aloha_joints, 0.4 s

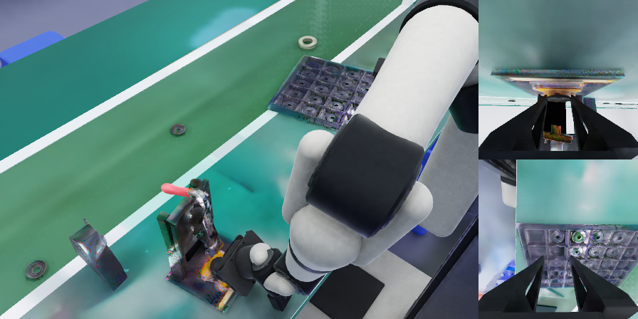R joints -75 80 -110 -140 -14 36 -44, 204 -196 115, 0 1 -100, 96 27 1, 45. L joints -49 87 -111 -108 -98 29 -19, 243 368 32, 64 9 -77, -16 99 -1, 39. Camera -41 650 762, 44 -52 -73, -76 -65 0
[-0.852, 1.518, -1.944, -1.879, -1.713, 0.510, -0.331, 0.44, -1.305, 1.399, -1.927, -2.435, -0.242, 0.631, -0.775, 0.49]

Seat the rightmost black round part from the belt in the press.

[-0.905, 1.562, -1.964, -1.931, -1.724, 0.446, -0.350, 0.31, -1.305, 1.399, -1.927, -2.435, -0.242, 0.631, -0.775, 0.49]
